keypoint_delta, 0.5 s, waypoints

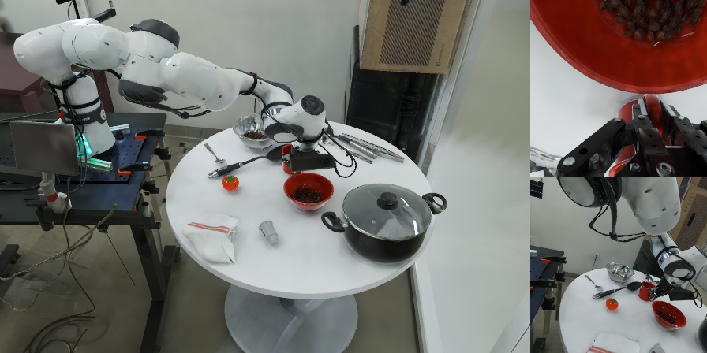R 116 877 1159, -6 93 36, -99 0 -16, 13. Camera 924, 0 62 79, 100 0 0

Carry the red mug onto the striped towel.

R458401535497512368523511374
